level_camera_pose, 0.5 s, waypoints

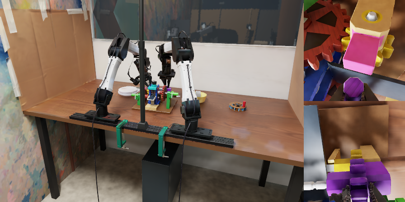R 99 436 1403, 5 99 16, 95 0 -32, 13. L -13 455 1443, 40 84 -36, 28 27 92, 14. Camera 575, 0 36 93, 100 0 0
R525609601505599516595500468013 L497614611540584464528527592014

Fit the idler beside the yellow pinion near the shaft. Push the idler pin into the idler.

R525609601505599516595500468000 L499614611541584463529527592000
